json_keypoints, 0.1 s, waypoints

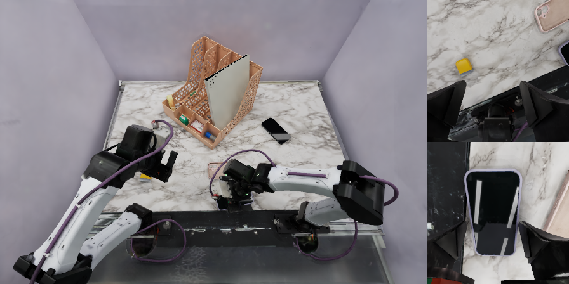R 99 -51 24, -10 42 -90, 98 21 -1, 85. L 169 227 194, 50 -24 -83, -44 -90 0, 85. Camera -110 44 851, 49 -1 -87, -1 -100 0
{"right": {"points": [111.1, -100.8, 132.1, 47.6, -62.1, 24.4, 149.9, -39.7, 23.0]}, "left": {"points": [108.4, 255.8, 293.3, 145.8, 179.7, 193.7, 191.4, 273.7, 193.7]}}

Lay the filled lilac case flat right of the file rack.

{"right": {"points": [112.0, -100.2, 131.3, 49.8, -60.3, 23.4, 151.8, -38.4, 23.1]}, "left": {"points": [107.2, 255.5, 292.4, 145.0, 179.6, 192.6, 190.1, 274.2, 192.8]}}
